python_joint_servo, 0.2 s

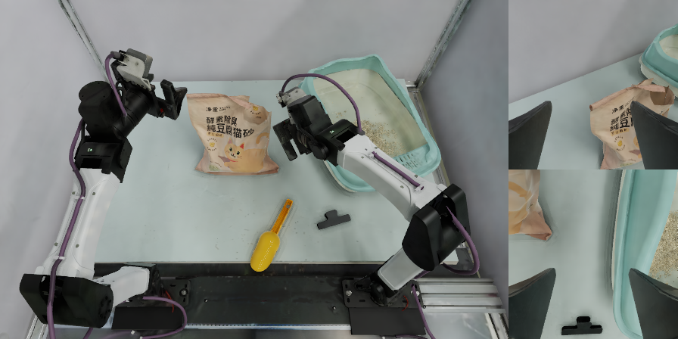R joints 35 91 80 -36 19 -1, 364 -109 199, 71 12 -70, 39 -88 25, 81. L joints -4 68 70 -4 21 6, 386 226 394, 91 -41 -2, -41 -91 -8, 84. Camera -174 5 949, 51 3 -86, 1 -100 -3
right.servo_j([0.618, 1.592, 1.402, -0.636, 0.325, -0.021])
right.gripper.move(0.081)
left.servo_j([-0.070, 1.180, 1.223, -0.077, 0.358, 0.097])
left.gripper.move(0.084)

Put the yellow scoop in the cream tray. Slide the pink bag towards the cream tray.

right.servo_j([0.735, 1.540, 1.309, -0.612, 0.521, 0.265])
right.gripper.move(0.076)
left.servo_j([-0.001, 1.268, 1.222, 0.016, 0.626, 0.095])
left.gripper.move(0.082)
